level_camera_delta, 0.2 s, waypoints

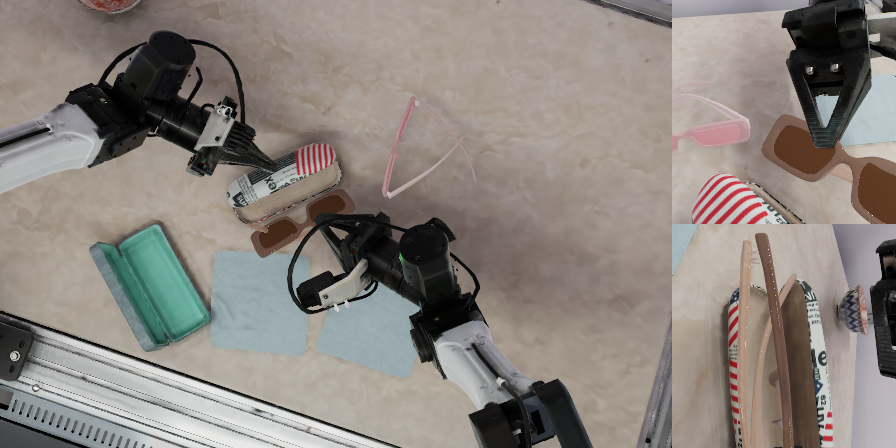R -13 1047 147, -76 38 52, -14 -88 45, 3. L -89 1007 218, 87 32 -39, -41 1 -91, 0. Camera 1125, 0 99 14, 100 0 0

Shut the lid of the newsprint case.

R499510507504503496497 L500502502500499501501
